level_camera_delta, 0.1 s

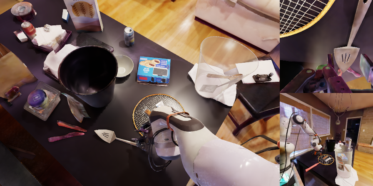R -18 877 216, -67 72 19, -28 -1 -96, 41. Camera 959, 0 89 46, 100 0 0

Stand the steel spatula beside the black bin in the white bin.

R505510490501499500499
